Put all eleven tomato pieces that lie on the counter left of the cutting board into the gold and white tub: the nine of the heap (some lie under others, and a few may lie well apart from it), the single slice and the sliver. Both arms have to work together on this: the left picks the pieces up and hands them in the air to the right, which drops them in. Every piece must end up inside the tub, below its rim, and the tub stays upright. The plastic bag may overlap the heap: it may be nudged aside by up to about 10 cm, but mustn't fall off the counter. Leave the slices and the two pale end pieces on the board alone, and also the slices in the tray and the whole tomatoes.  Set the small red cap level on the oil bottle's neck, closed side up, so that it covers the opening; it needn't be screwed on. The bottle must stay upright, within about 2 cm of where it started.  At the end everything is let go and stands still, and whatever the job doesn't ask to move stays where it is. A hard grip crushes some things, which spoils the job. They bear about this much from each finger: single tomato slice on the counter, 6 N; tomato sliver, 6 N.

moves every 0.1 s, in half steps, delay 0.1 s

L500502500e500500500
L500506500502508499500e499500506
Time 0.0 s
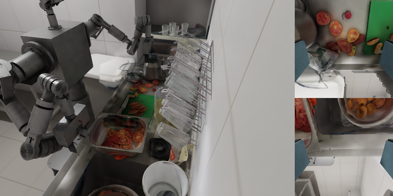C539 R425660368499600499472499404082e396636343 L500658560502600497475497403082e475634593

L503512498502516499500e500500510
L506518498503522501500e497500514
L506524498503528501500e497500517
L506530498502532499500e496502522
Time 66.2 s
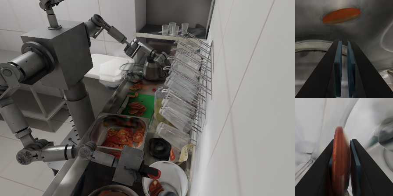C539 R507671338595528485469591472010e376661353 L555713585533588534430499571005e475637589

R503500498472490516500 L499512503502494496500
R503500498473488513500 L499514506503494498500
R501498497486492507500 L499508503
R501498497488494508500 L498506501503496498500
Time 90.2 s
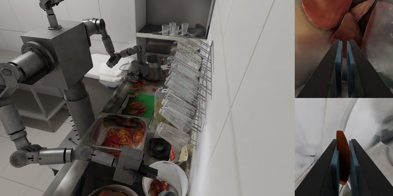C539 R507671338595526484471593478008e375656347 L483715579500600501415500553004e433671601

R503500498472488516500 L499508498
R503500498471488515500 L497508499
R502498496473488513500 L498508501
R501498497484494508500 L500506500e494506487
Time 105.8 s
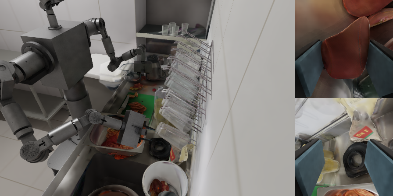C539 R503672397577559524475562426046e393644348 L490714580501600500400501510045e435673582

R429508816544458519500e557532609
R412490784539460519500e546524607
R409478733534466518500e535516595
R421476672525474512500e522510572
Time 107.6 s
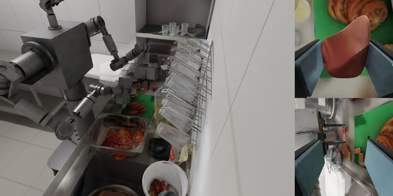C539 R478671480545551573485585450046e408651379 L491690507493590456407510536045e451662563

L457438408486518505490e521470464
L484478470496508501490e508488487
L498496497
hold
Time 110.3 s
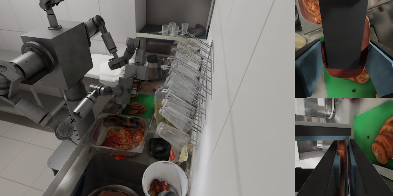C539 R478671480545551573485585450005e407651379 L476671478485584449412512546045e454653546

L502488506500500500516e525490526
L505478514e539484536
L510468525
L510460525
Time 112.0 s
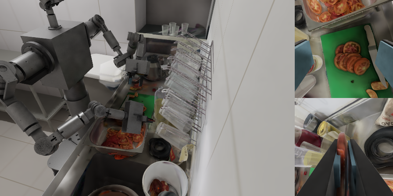C539 R503671405577557530489557419005e395649354 L478664483485585449412512546072e462648553

R499468288462524490496e454484446
R481464325465520495496e459484458
R466448282452522494496e448478448
R466458342469518497496e458482463
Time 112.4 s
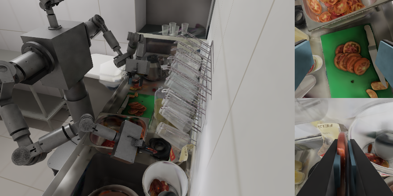C539 R501663353584554494476526406005e384645342 L478664483485585449412512546072e462648553

R485484442490508500496e485494488
R499498491
hold
hold
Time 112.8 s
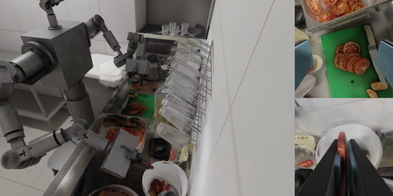C539 R498659339584552484471518406005e380643338 L478664483485585449412512546072e462648553

hold
L502504503e498502501
L511514512501500497500e493510504
L517526522502502492500e487520509
L524538535502504489500e480528513
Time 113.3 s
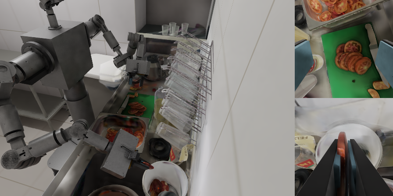C539 R498659339584552484471518406005e380643338 L479665484487585449413514546072e461650554

L527550547504504488500e473536518
L527560561505504487500e466542521
L526570574509504484500e458546524
L521576585513504487500e455546526
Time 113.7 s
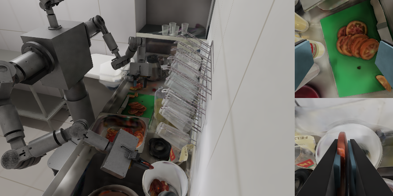C539 R498659339584552484471518406005e380643338 L485675494493587451416521550072e456656557

L513580598515506487500e451546528
L503582609518508488500e445544530
L493580615523508492500e445540530
L486576618524508493500e445536530
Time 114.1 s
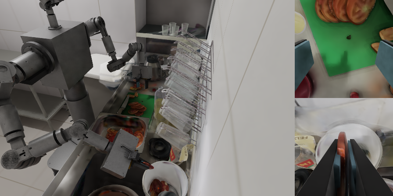C539 R498659339584552484471518406005e380643338 L488694518502594465422524558072e444667564

L476568618524508496500e442534529
L466560614523508499500e446528527
L463550607523508502500e449524525
L465540594521508503500e457518522
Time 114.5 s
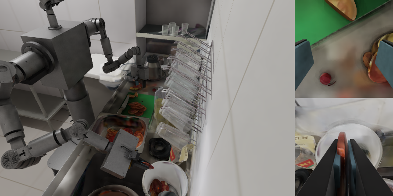C539 R498659339584552484471518406005e380643338 L483708544503598482427515567072e432674570

L467530576517506503500e463514517
L472520555512504504500e473510513
L485512532508502502500e484506508
L495504511e492502503
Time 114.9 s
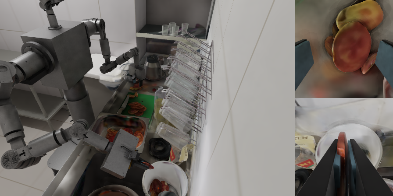C539 R498659339584552484471518406005e380643338 L477714559501600494430505571072e426677573

hold
hold
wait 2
R504510499 L498508501499502498500
R511520498 L496514501498502497500
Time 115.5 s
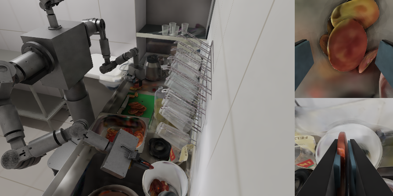C539 R499659339584552484471518406005e380644338 L477715560501600495430504571072e425677574

R512522499 L494514499498500497500
R509518499 L496510498
R509516499 L497510499501500497500
R509514499 L498510501
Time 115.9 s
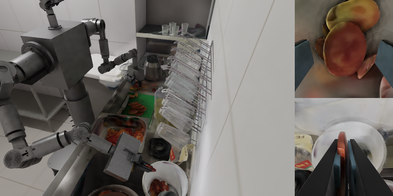C539 R501663339584552484471518406005e381645339 L476717560503600494430506571072e421678575

R507514500 L496510501
R506514498 L497508499499500498500
R506512498 L497508499
R504510499 L498508501
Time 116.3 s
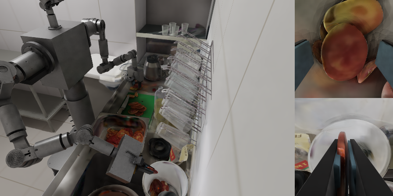C539 R503666338584552484471518406005e381646340 L475719560504600494430508571072e419679575

R504508499 L500504500499500498500
R504506499 L500504500
R504506499 L500506500
R503508501 L500504500
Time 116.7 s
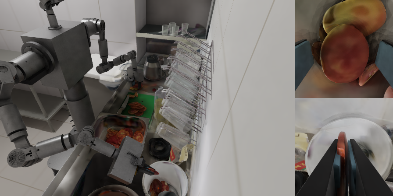C539 R504668338584552484471518406005e382646341 L475720559505600493431509571072e418679576

R503506501 L497504499
R503506501 L500504500
R503506498 L500504500
R502504499
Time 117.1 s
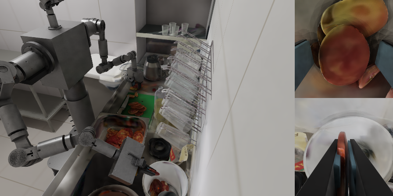C539 R504669338584552484471518406005e382647342 L475721559505600493431509571072e417679576

R503504501 L500502500
R503504501 L500504500
R502504499
R502504499 L498502501
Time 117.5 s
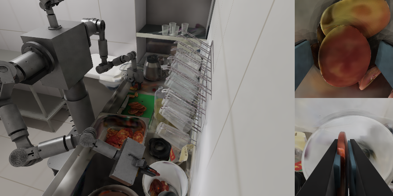C539 R505670338584552484471518406005e383647342 L475722559505600493431509571072e417679576

R503504501 L500504500
R503504501
R502504499 L500502500
R502504499 L500504500
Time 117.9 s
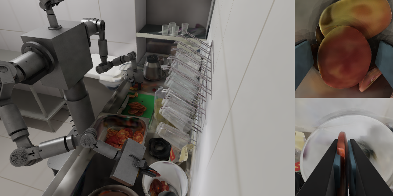C539 R505671338584552484471518406005e383647342 L475722559505600493431509571072e417679576

R503504501
R503504501
hold
hold
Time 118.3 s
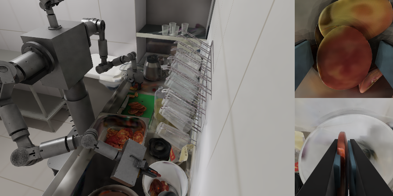C539 R506671338584552484471518406005e383647343 L475723559505600493431509571072e416679576

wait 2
L500502500
L500504500
hold
L500504500
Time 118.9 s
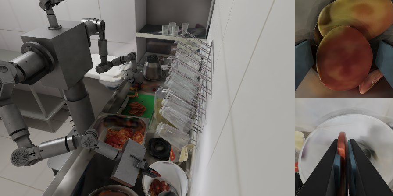C539 R506671338584552484471518406005e383647343 L475723559505600493431509571072e416679576

L500500500
L500500500
L499500498
L499498498
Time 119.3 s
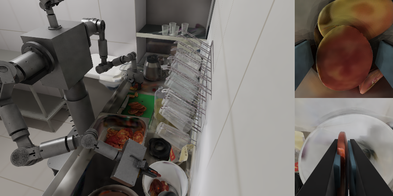C539 R506671338584552484471518406005e383647343 L475723559505600493430509571072e416679577

hold
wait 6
R500500500500498500540 L500502500500500500475
R499500498500498500540 L500502500500500500475
R500500500500500500528 L500502500500500500489
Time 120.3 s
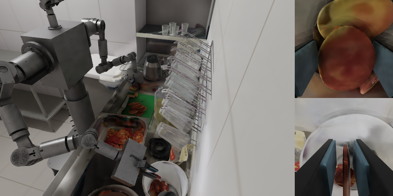C539 R506671338584552485472518406027e383647343 L475723559505600493430509571058e416679577

R500500500500500500509 L500502500500500500491
R489484502 L500488500499500503491
R481466503 L500476500502500506491
R469442504 L503456501503500508490
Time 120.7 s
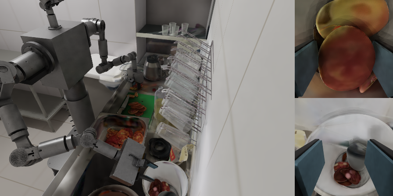C539 R504670339583553484472517406045e382646342 L475722560504600494430507571057e418679576

R458422506 L502440499501500512490
R475452502 L505464497500500507490
R496490501 L506492498
hold
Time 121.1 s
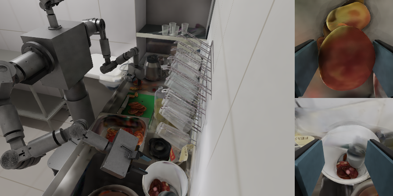C539 R498658339584552484472517406045e380643338 L475713560498600495430502572057e426677573

hold
hold
R507510532507496503500e509502506
R525536619525486505500e531514528
R535562727548476506500e552528556
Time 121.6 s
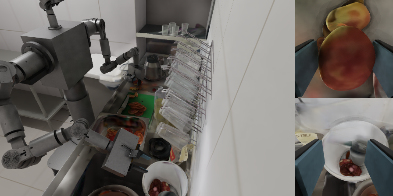C539 R500661346583554490474522406045e382644340 L475713560497600495430502572057e426677573

R522572815562468513500e569536581
R490562871571464522500e577534603
R485526718541478514500e544518565
R461512717538478518500e540516570
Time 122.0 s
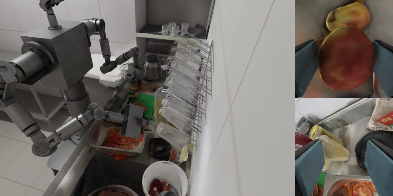C539 R502674409575558533488560421045e395650357 L475713560497600495430502572057e426677573

R418508818557470531500e553518607
R439498703534478518500e533510570
R436488662527480518500e523506559
R411484693532478526500e527504576
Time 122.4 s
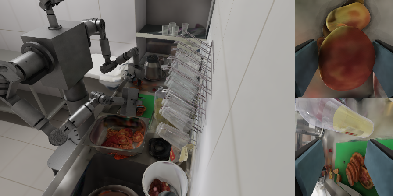C539 R489675458557555561489579440045e403653372 L475713560497600495430502572057e426677573

R430484639521484517500e518502555
R473492550508494504500e506500520
R496498508
hold
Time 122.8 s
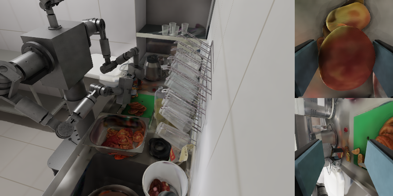C539 R478672481546551573486585450045e406653381 L475713560497600495430502572057e426676573

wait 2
L503498491499500498490e502500499
L513494469493496497490e510496493
L527486440487494499490e524490486
L537476415481492501490e538484481
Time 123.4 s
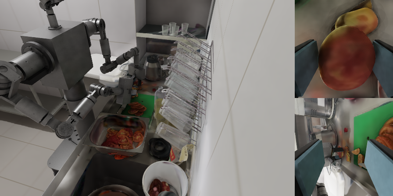C539 R478672481546551573486585450045e406653381 L477713555498600492428504570057e428676572

L539464394477490498490e544480475
L536454382474490501490e549476472
L530446373473490506490e555470470
L524436371475488510490e558464468
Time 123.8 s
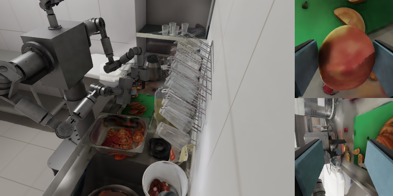C539 R478672481546551573486585450045e406653381 L485705531498596473423516561057e437671567

L514430375476488511490e554462469
L504430384480490513490e550460471
L494432398484492516490e547460473
L491438415486492515490e539464476
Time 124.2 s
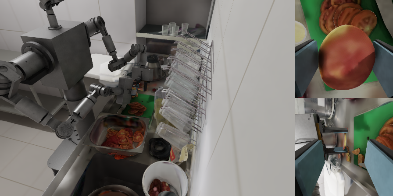C539 R478672481546551573486585450045e406653381 L486690504492590457415517551057e449663560

L489448433490494514490e530468480
L489460452493496512490e523474484
L494476473496496505490e513486491
L499492491e503496498
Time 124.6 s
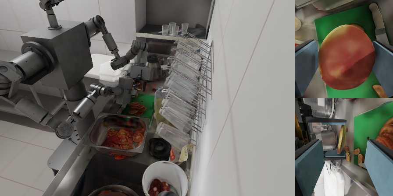C539 R478672481546551573486585450045e406653381 L484680491486585450412512545057e455657557

hold
hold
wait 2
L485484474e500492478
L459454431e496476440
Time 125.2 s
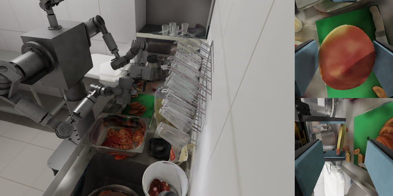C539 R478672481546551573486585450045e406653381 L483679489485585450411511545057e455656555

L454446425e494472434
L479470461e498484468
L497494492
hold
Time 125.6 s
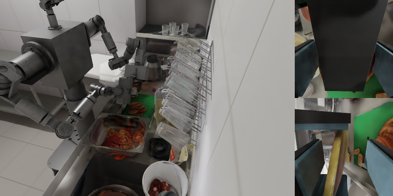C539 R478672481546551573486585450045e406653381 L476671477485584448412512545057e454653546

hold
hold
R500500500500500500460
R500500500500500500460
R500500500500500500470
